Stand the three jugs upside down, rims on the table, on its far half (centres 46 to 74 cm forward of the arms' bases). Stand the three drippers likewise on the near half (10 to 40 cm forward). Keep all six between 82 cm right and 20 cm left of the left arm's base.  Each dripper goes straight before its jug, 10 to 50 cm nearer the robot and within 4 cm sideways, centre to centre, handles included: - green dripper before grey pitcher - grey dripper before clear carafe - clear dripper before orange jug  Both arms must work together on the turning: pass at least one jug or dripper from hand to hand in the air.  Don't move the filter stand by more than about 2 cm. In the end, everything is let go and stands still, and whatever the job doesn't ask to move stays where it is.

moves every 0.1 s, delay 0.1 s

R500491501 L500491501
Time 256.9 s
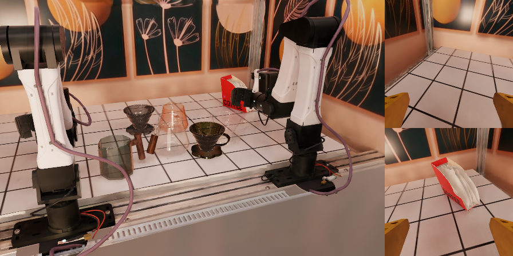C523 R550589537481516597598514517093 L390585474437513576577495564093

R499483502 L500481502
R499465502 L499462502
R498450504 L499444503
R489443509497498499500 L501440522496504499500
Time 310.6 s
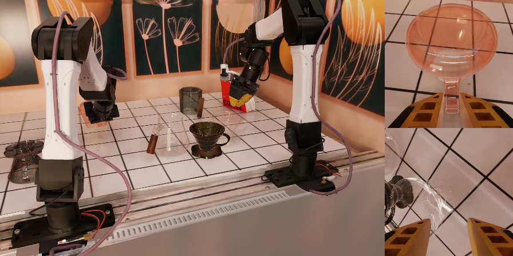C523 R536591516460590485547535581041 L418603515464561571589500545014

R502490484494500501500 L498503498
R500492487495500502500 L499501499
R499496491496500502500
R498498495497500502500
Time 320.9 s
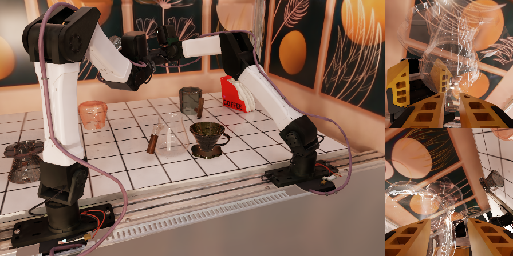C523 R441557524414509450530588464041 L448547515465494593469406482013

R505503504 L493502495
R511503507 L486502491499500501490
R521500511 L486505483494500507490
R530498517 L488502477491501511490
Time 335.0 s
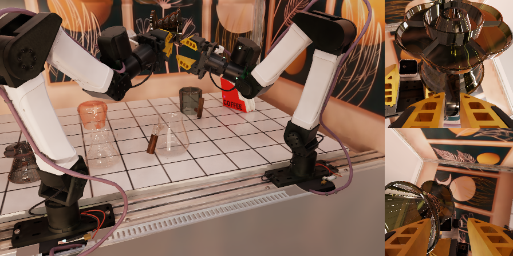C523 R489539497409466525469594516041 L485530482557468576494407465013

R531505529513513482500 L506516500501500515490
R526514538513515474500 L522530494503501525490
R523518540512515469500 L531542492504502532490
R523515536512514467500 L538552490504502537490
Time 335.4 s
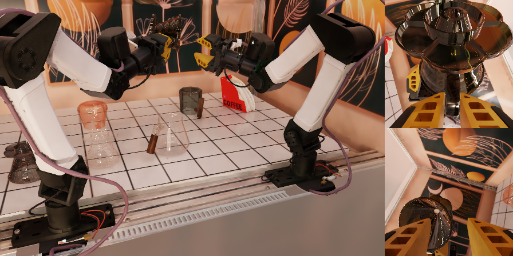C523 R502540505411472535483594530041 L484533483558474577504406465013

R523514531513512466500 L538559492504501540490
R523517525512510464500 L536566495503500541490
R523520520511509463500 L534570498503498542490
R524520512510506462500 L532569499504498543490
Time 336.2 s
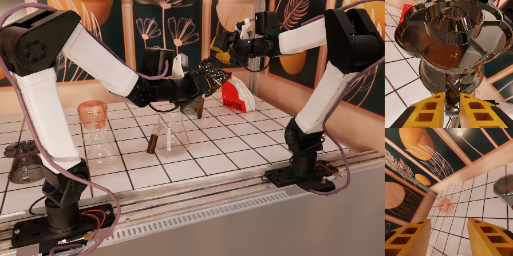C523 R517546522418519553550569552041 L511566475568520570565438455013

R526516482508499459500 L524564500505497543490
R524516473506497459500 L522562499506497542490
R523515467505495460500 L520560498506497541490
R521514462504493462500 L514560498506497536490
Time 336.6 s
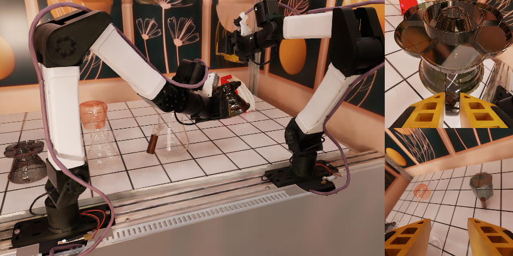C523 R522549519428542555569543559041 L523582473558541571582469451013

R522513461503493464500 L508561498505497532490
R523511465502493469500 L498558500504496523490
R523508468502494472500 L493553502503496515490
R522505472502495476500 L492541504502496509490
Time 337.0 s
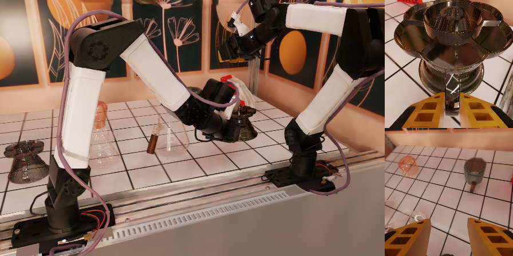C523 R525551511437558551572520566041 L529597471547552572586492450013

R520502473502495479500 L493530504503497504490
R518500480501497485500 L494520503503497502490
R515498486501499490500 L494515502502497501490
R512497490501500494500 L492514500502497502490
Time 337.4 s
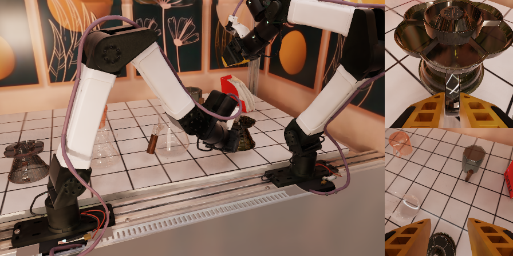C523 R529553505446569548570505571041 L528604472543554573587498451013

R509495492501500496500 L491516500501498502490
R507493493 L491517499500498503490
R507493493 L491518498500498503490
R506493494 L491517498500498504490
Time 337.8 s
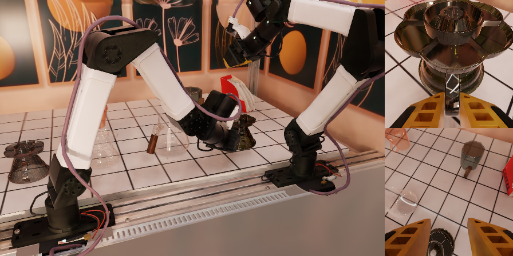C523 R530554504448571548570503571041 L528605472543552574587497451013

R504496495 L494511499
R502500497 L498503500
R500502499 L501498500
L501498500
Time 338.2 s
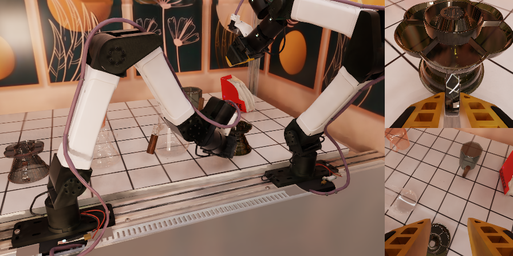C523 R531552503449571549570501571041 L526609472540554574588500453013

hold
hold
hold
R493503501496502501500
R486505500492504501500
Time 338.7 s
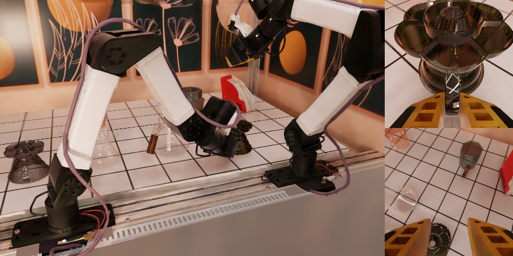C523 R531552503450571549570501571041 L526608472540553575588500453013

R474509498486507500500
R467513498480511500500
R457520493475517498500
R451525490471522496500
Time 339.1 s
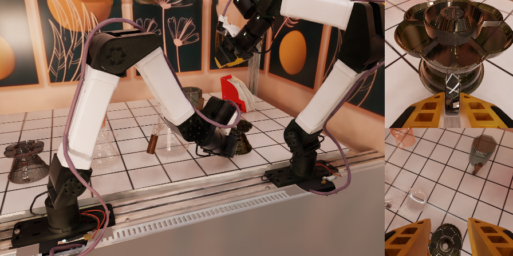C523 R521554501451577540571509570041 L526608472540553575588500453013

R446531484470525493500
R446534483469528491500
R449538479470530489500
R451539477471530488500
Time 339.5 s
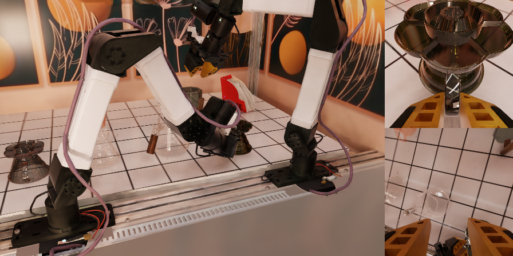C523 R500561495461589523581521554041 L526608472540553575588500453013

R458539474475528487500
R464538473477527486500
R474535474480524486500
R480533475483521486500
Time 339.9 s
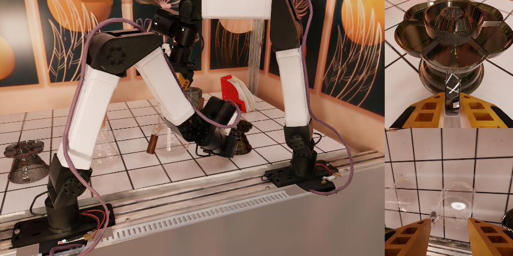C523 R483570489472595511591523534041 L526608472540553575588500453013

R489530477485518487500
R493528479487515488500
R501522484489511490500
R506517489491508492500
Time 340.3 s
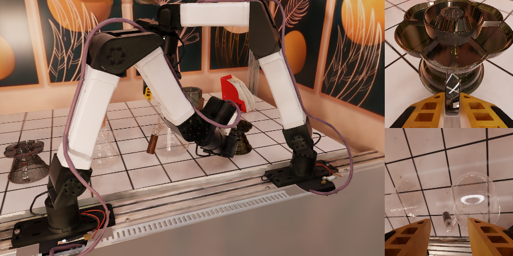C523 R474577483481598504597518516041 L526608472540553575588500453013

R509513492493505493500
R508512494494504493500
R508512494494503493500
R507512494494503493500
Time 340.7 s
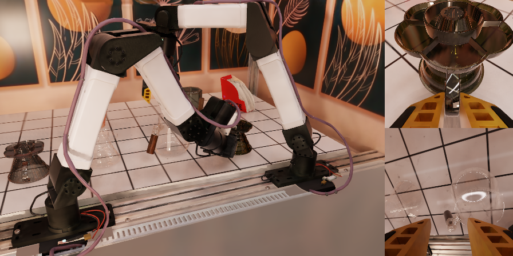C523 R473578482482598503598517513041 L526608472540553575588500453013

R507512495495502494500
R505508497497502496500
R504503499
R503501500
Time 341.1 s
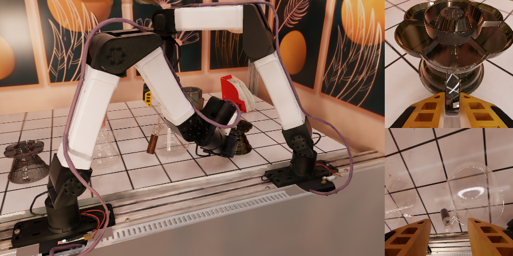C523 R475580481487599499599513510041 L526608472540553575588500453013

hold
hold
hold
R499511500 L500500499499500500540
R497522500 L500500499499500500540
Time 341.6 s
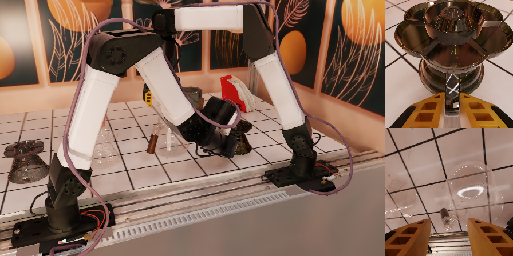C523 R475580481488599499599512510041 L526608472540553574588500453018

R495531500 L500500499500500500531
R490533501501500503500
R487526502502500505500
R485520503502500506500
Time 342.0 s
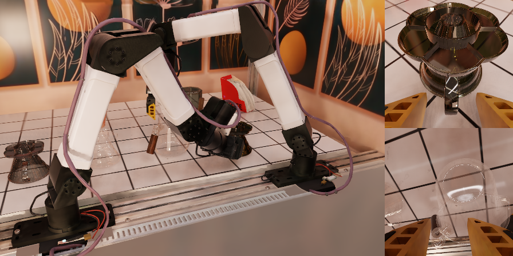C523 R478590480493600497599507509041 L526608472540554574588500452053

R485510503502499506500
R487505502502499506500
R489503501502499504500
R492503501502499503500
